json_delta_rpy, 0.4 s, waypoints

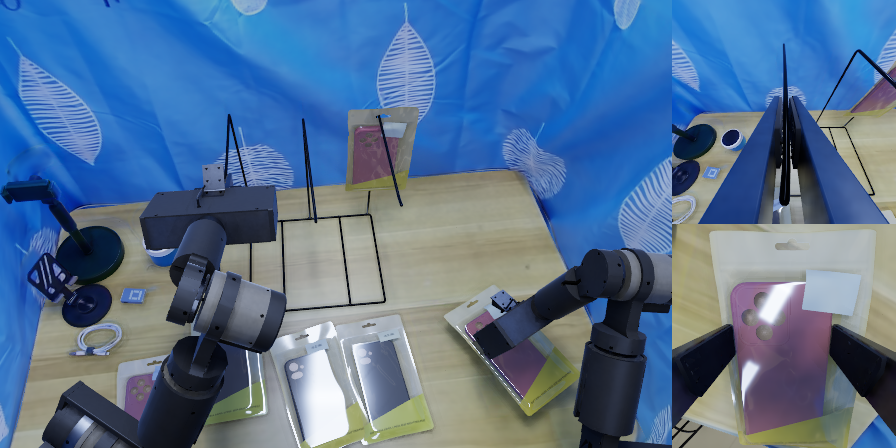R 425 -280 55, 17 11 -98, 52 -86 0, 77. L 566 161 292, 87 6 -49, 7 -100 0, 4. Camera 78 4 867, 58 -1 -81, -1 -100 0

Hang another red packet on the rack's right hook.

{"right": {"position": {"x": 5.2, "y": 14.9, "z": 10.0}, "rotation": {"roll": -0.1, "pitch": -0.3, "yaw": 0.1}, "grip": 0.77}, "left": {"position": {"x": -0.2, "y": 0.5, "z": 0.0}, "rotation": {"roll": -0.1, "pitch": 0.1, "yaw": 0.2}, "grip": 0.00}}
